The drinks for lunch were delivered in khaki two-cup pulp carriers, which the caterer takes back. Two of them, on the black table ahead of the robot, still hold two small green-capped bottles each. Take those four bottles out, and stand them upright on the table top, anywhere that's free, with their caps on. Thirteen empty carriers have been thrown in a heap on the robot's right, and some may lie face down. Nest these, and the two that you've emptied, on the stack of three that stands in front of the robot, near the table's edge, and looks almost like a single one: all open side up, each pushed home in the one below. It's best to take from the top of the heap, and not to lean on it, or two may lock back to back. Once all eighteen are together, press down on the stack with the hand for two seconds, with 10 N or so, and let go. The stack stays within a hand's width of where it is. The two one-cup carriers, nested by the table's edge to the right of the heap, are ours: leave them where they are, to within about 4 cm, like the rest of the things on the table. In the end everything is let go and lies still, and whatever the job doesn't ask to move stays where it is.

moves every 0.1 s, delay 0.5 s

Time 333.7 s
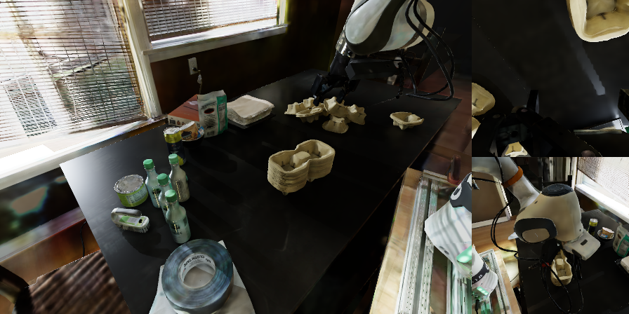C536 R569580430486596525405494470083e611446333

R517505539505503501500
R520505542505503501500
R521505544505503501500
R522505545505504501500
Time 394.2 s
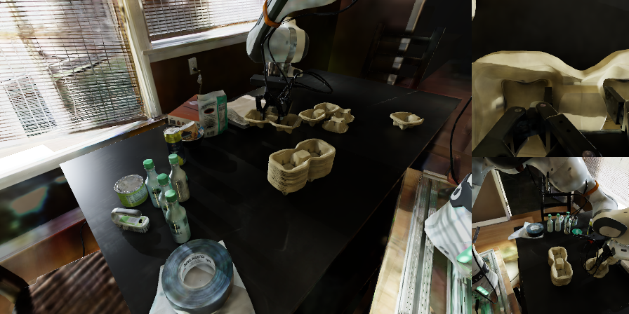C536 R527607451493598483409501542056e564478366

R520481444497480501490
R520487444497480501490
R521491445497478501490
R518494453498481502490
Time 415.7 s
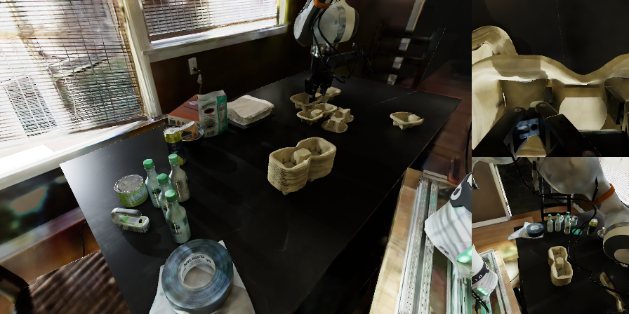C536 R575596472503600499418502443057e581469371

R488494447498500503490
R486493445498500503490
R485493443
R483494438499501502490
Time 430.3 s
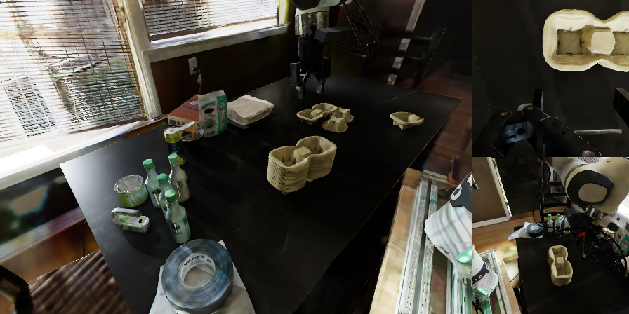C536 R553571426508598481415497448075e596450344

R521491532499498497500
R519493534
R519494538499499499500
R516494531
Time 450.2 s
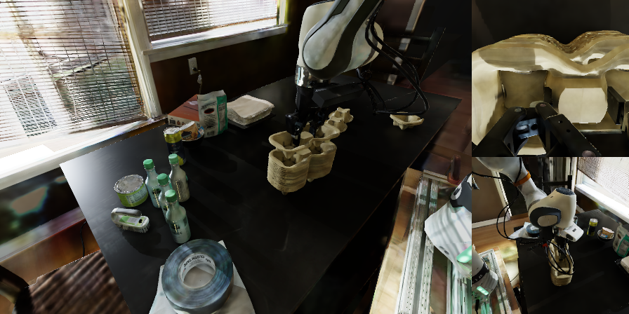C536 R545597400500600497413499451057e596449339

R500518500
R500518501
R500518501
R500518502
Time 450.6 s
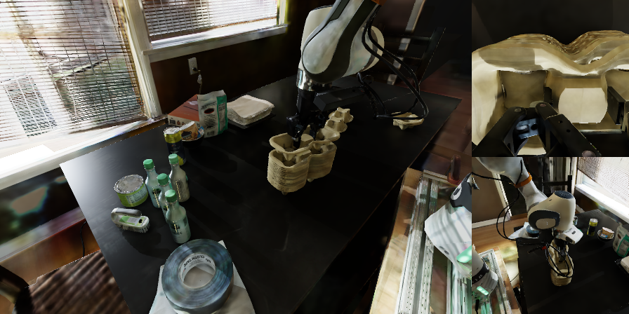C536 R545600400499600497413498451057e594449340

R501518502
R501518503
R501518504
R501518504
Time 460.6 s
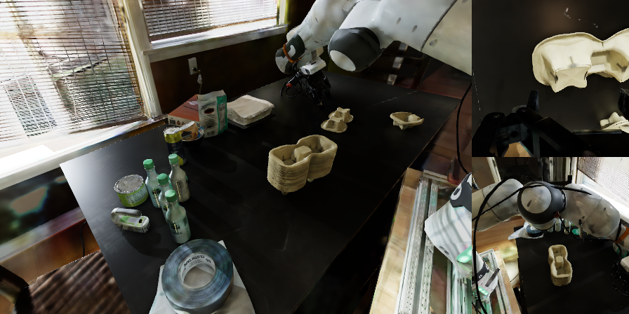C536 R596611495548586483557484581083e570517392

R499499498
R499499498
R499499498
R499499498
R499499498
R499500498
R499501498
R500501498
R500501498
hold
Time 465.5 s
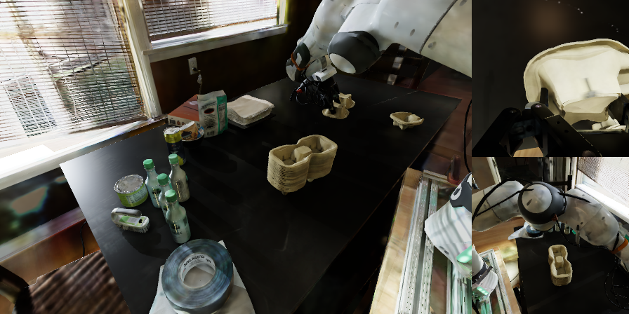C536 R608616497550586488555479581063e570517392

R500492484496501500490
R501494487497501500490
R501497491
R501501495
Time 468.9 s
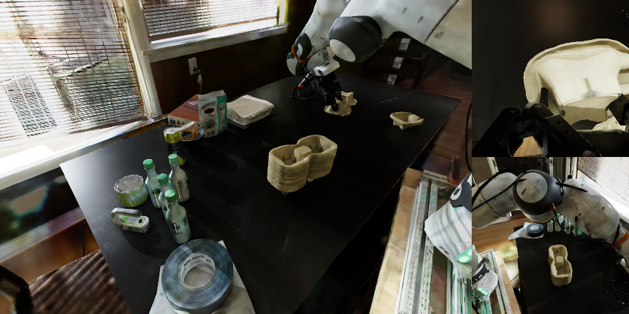C536 R607611492548586484553486584063e570510390

R471481474486487525490
R469483472486487526490
R468485470487487526490
R468486469488486526490
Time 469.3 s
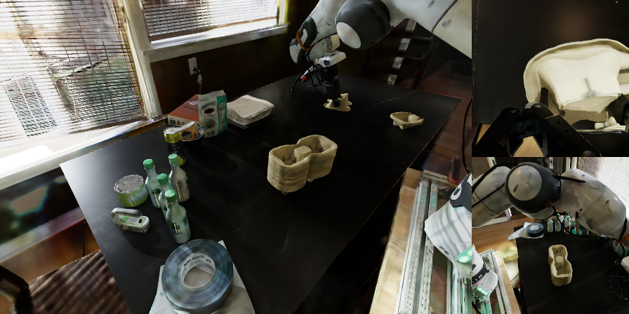C536 R604605489537590477542506591063e574504391

R467488468489486527490
R467489466489486527490
R466492464490487527490
R466493463490487527490
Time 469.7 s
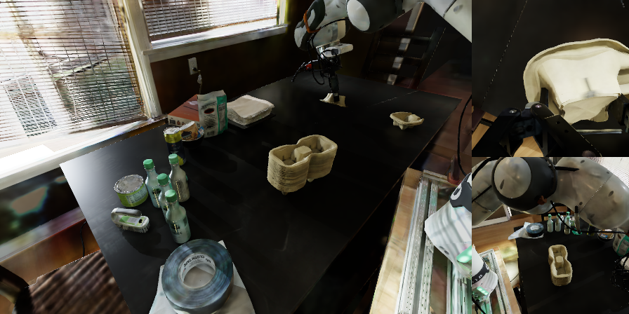C536 R600601485524593471528522593063e579499392

R466495463491487528490
R467495463492487528490
R468496464494487528490
R469496464495488528490
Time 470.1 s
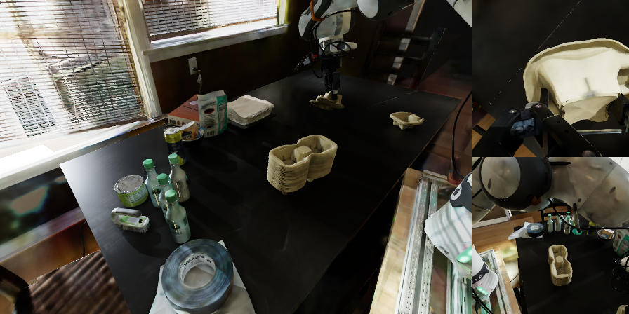C536 R592598480506593464504536593063e583494392

R470497464495488528490
R471497465496488529490
R470499465497488529490
R470501465497489529490
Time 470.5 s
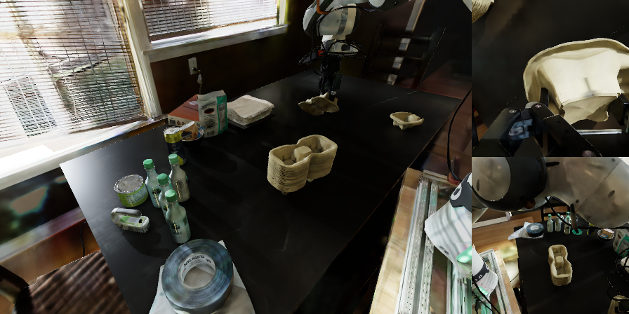C536 R586598475493591459485540590063e587492392

R469505464498489529490
R470508465499490528490
R472512467500490528490
R475514470501491528490
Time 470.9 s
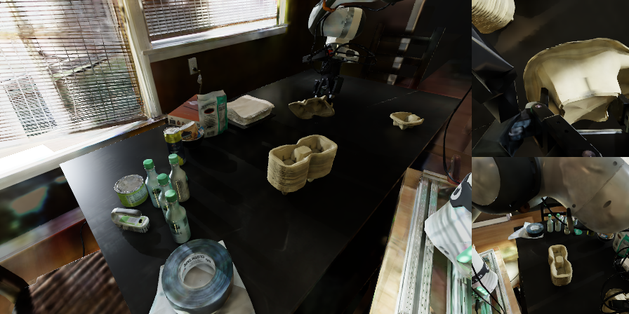C536 R580600469477586455463535586063e590490392

R478516474502491528490
R481518477503492528490
R482524479502494523490
R483528480501496519490
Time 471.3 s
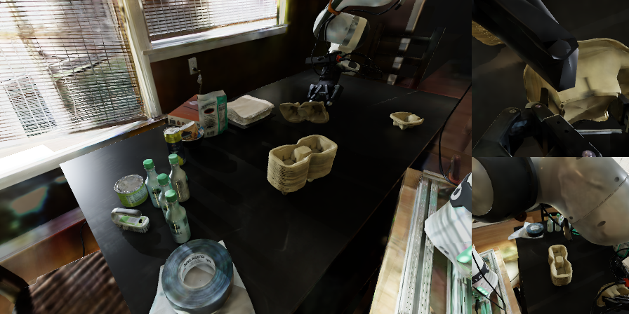C536 R572604463460577451443521579063e595490393

R485531483499498512490
R487533486499499508490
R489530491499500504490
R491527495499501503490
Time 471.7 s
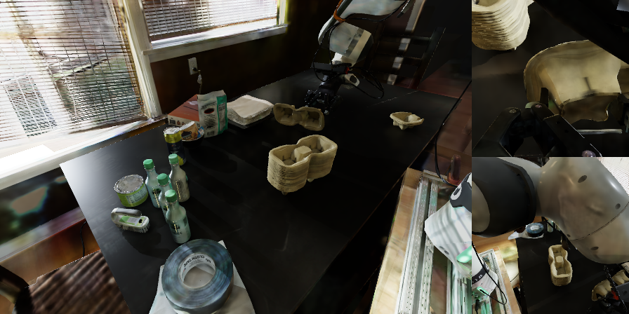C536 R568608459448569450433504574063e598492395

R492518498499501502525
R493511499499501502525
R493506499500501502525
R493503499500502502517
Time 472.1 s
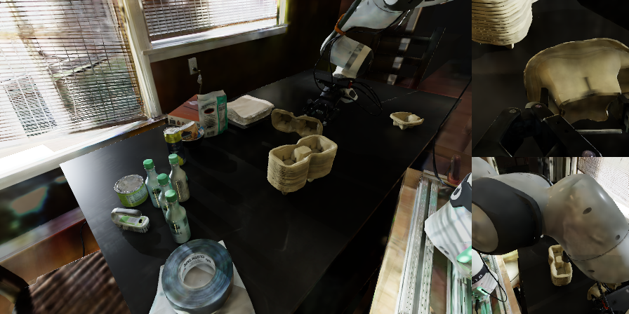C536 R567618455443563448431496572063e600498398

R501495504499502502507
R508488510
R521476519
R530466524
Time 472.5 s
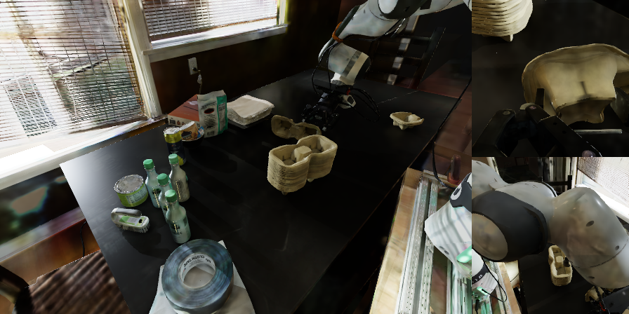C536 R566621455443563448430496572081e600501399

R532465523497500501500
R530469519497499500500
R519483508496498499500
R509495500495498498500
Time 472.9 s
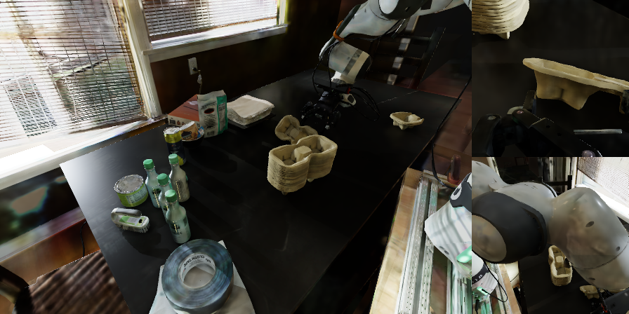C536 R568619458441563450431494572088e602501399

R501504494495497497500
R498507491495497497500
R498506491495497497500
R499504491496498497500
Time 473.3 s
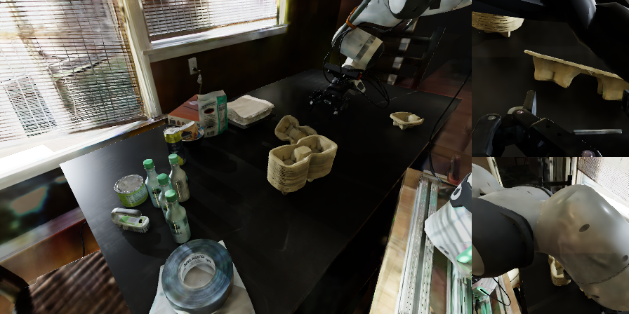C536 R577607467438562452433491574088e607501400

R499502493497498497500
R500501496
R501499498
R502499499
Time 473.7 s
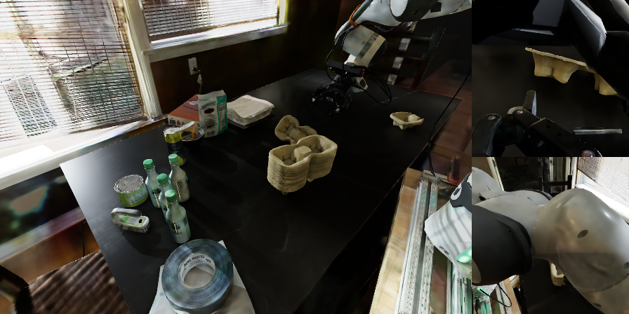C536 R578608468439562451433492573088e608503400

R502500500
hold
hold
hold
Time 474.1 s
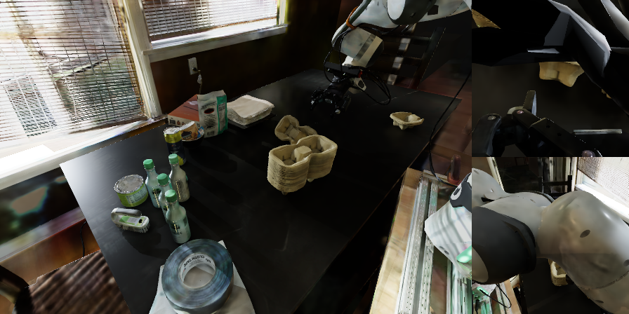C536 R577608466441562448431495572088e607504401

hold
R495500498502501496489
R491501497504501491489
R485501496508502484493
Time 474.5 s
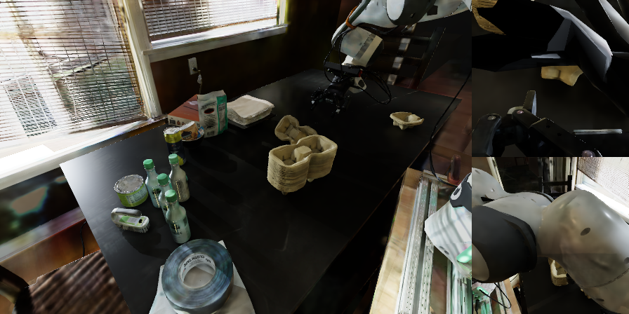C536 R578608466442562448431496572088e606504401

R480500493510502479500
R478496489512503476500
R478493485513503476500
R481493482513504476500
R484494481513505477500
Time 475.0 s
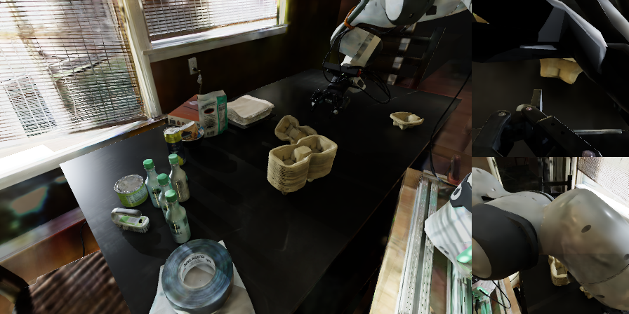C536 R577610467445566449431498572077e603501399

R487495480513505478500
R488496481514505478500
R488496481514505479500
R487496481515505479500
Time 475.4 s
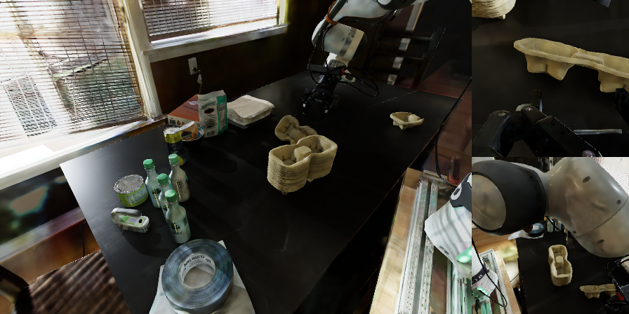C536 R569611467463583459432507573077e591492393

R487496482515505479500
R488496482516505480500
R488497483516505480500
R488497484516505481500
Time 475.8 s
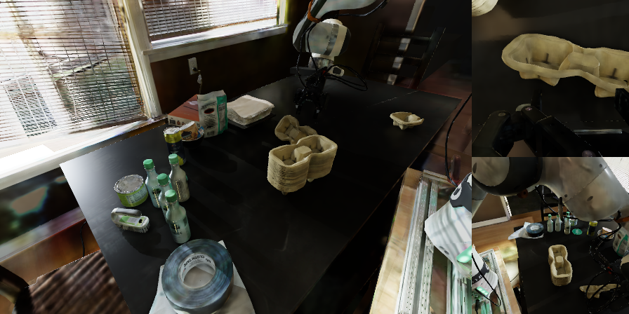C536 R563611466484594471437512577077e579484384

R488497485516505481500
R488498487517505481500
R489500489518504481500
R490502491517504482500
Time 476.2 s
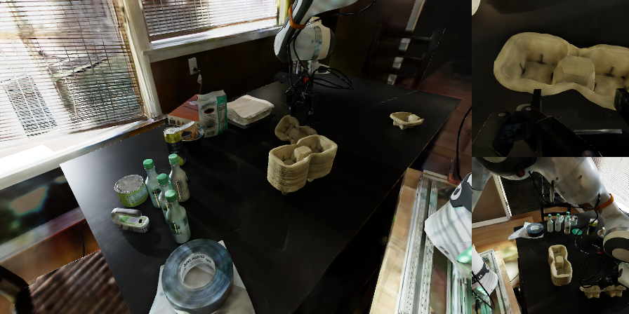C536 R557611464502599484442514581077e570481375

R495504494513502487500
R498505497512502489500
R501504499511501490500
R502502500511501490500
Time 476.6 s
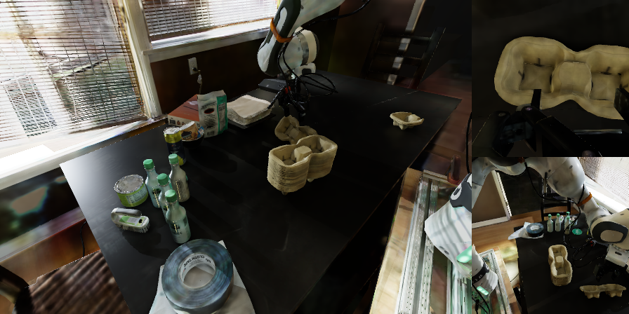C536 R551610460522597499449513585077e560480364

R499502499510501491500
R497503499509501492500
R496503499509501492500
R496502500508500492500
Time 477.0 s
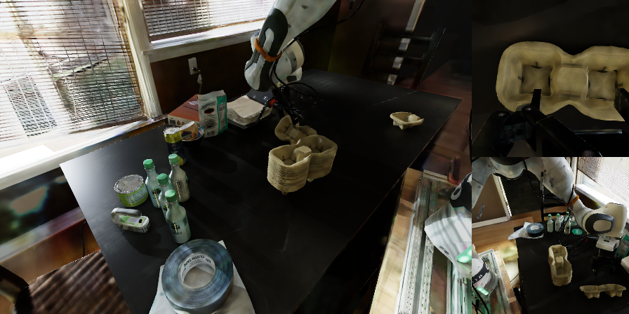C536 R546610458538592512454508588077e550484355

R499502500506500494500
R502502500503500497500
R504501500
R506500501
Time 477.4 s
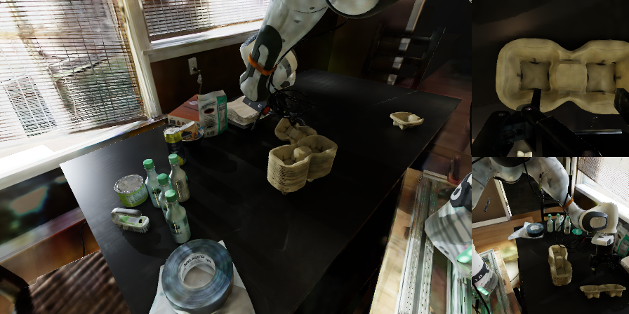C536 R545610457547586519456504590077e545488350

R505500501
R504501499
R503502498
R503502498
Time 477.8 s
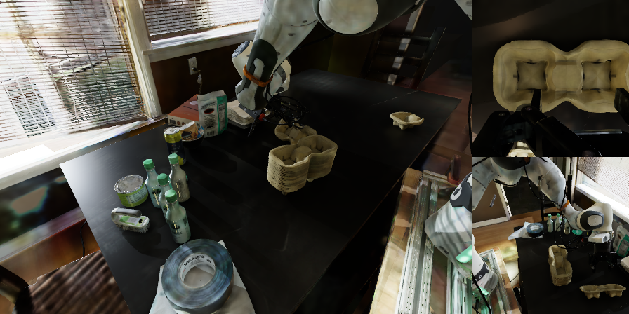C536 R543611457550583524456501590077e542492347

R503502498
R502502498
R501502497
R500502497
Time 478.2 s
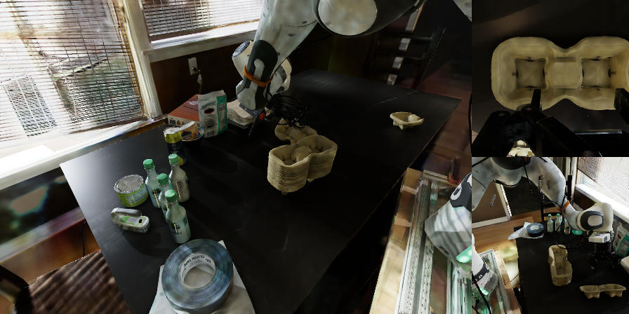C536 R544610458551583524456501590077e542492347

R499501498
R499500499
R499500499
hold
hold
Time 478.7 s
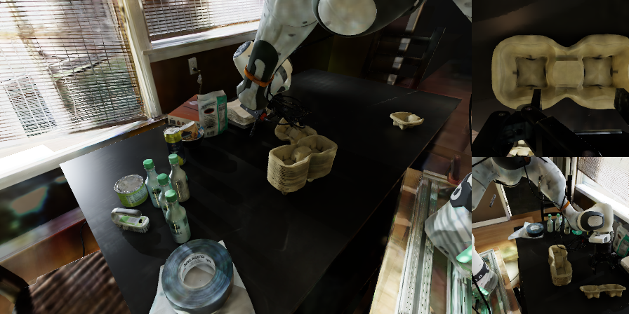C536 R545610458551583523456502590077e542492347

R504506503499500503500
R509513506498500506500
R517524509497500510500
R522532511496500513500
R518526508496501512500
R515526506497501509500
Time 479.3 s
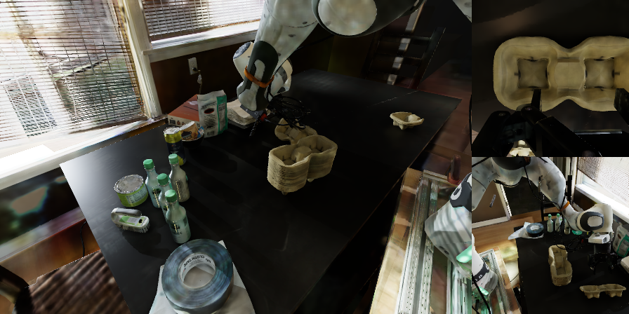C536 R545611457551583523456502590077e543492348

R511526504498501506500
R507527502498500504500
R507527502
R507527504
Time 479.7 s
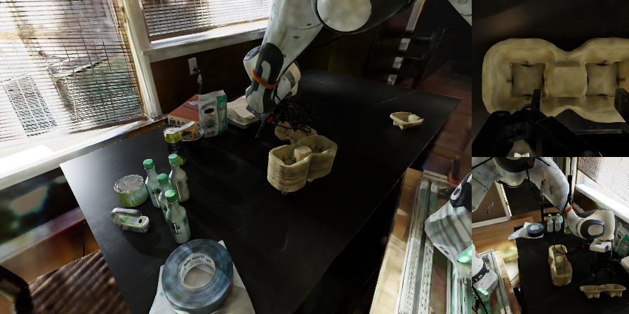C536 R551619461544587522456500590077e545492354

R508526506
R506520506
R503515506
R500510506
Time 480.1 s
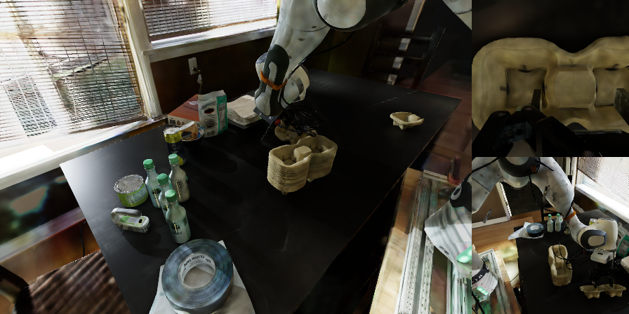C536 R555625462540589519456501590077e547493360

R498508506
R498507506501501501460
R499507506501501501460
R500507506501500500460
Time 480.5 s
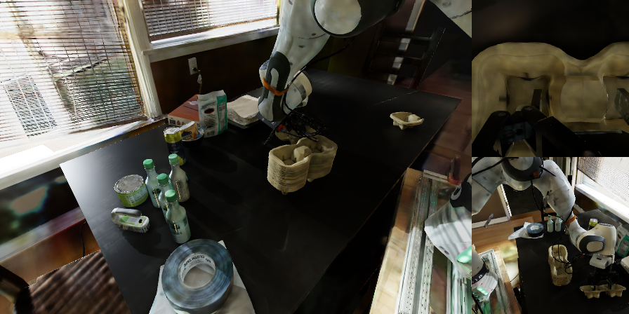C536 R557630462540590519456501590077e547496362

R501505506501500499460
R502504505501500499460
R502504504501500499460
R502496502500500499460
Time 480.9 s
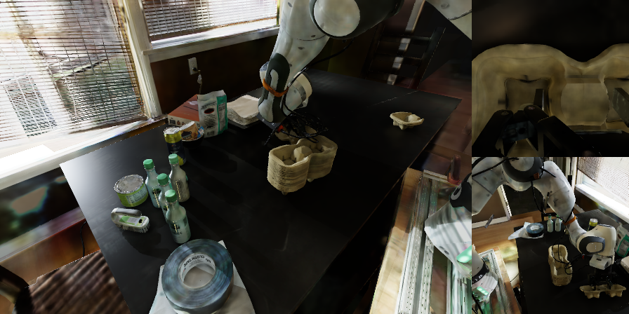C536 R556630462540590519456500590068e547496362

R502488502
R502477501
R502466499
R501458495
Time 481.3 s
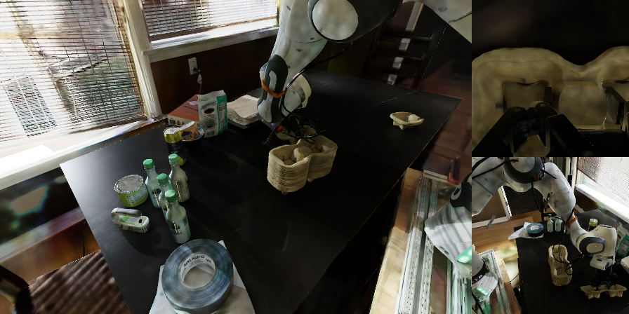C536 R556631463539590519456500590057e547497362

R500452490
R501451485
R503452482497501500490
R505464481497501500490
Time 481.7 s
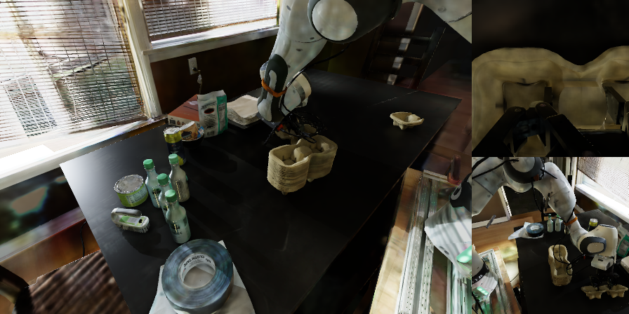C536 R557629465539590521455499589057e547497362

R507476481497501499490
R508486481497501498490
R509490483497501498490
R509491484497501498490
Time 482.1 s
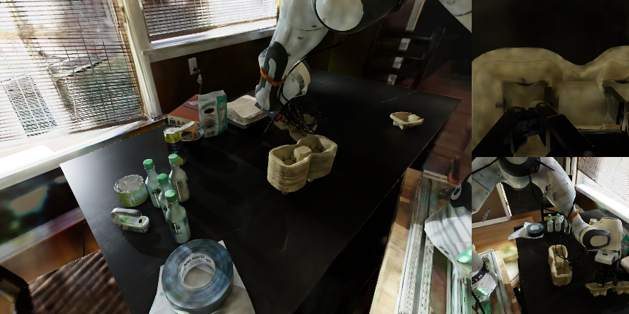C536 R555617468539589522455497589057e547492359

R508490485497501498490
R505490487
R502492491
R501495494
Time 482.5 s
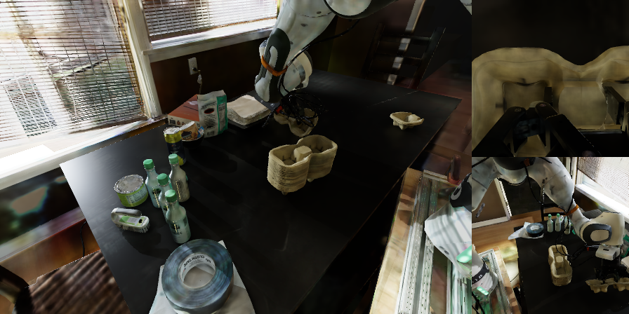C536 R555614467538590522456497589057e549488357

R500498498
hold
R500502502
R500502502
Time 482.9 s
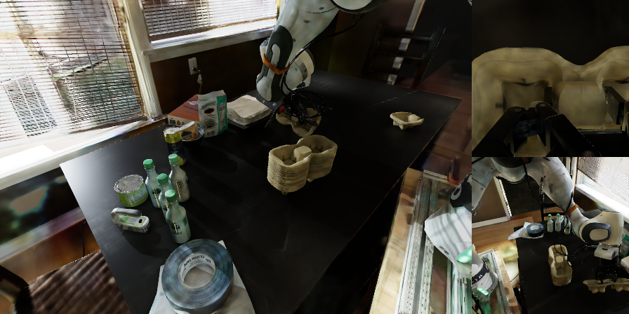C536 R556612464540590520455500589057e549486356

R500502503
R500502503
R500502503
R500502503
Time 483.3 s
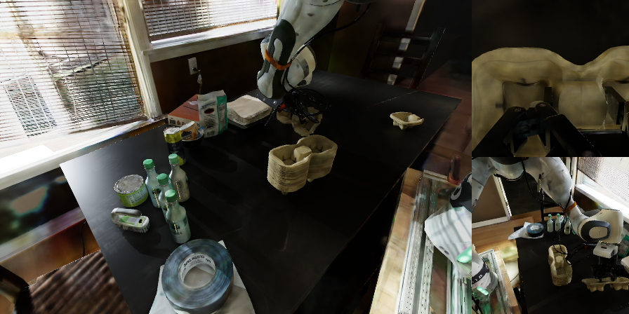C536 R557611462539590519456500590057e550484355

R500502503
R500502503
R500502503
R499502503
R499501503
R498500503
R498500503
R499500502
hold
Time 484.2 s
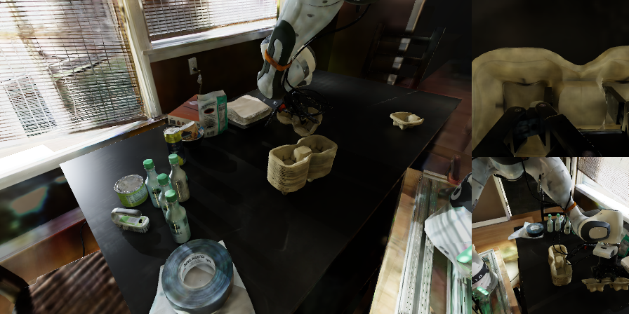C536 R557611462540590519456500590057e550484355

hold
hold
R500493496497496500490
R499487492493492499490
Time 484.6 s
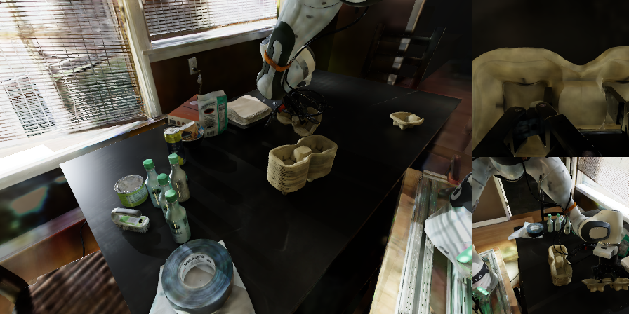C536 R557611463540590519456500590057e550485355

R498478485488486499490
R497470479483482500490
R496465473480480501490
R495463470479479503490
R495465467479479504490
R495470464479479504490
